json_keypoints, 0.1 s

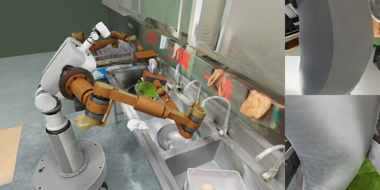R 472 41 263, 24 97 -2, 91 -23 -34, 47. L 475 56 314, 0 -98 -21, 100 0 0, 73. Camera -18 -994 836, 31 76 -56, 93 -38 0
{"right": {"points": [444.2, -76.0, 265.9, 442.0, 48.2, 274.8, 502.9, 33.0, 252.2]}, "left": {"points": [474.7, 173.7, 338.6, 521.3, 56.5, 313.6, 428.5, 56.3, 313.9]}}

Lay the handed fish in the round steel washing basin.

{"right": {"points": [442.9, -74.0, 262.9, 441.7, 49.8, 273.3, 500.2, 35.5, 250.5]}, "left": {"points": [473.9, 170.9, 337.8, 520.1, 53.6, 312.9, 427.9, 53.5, 313.0]}}
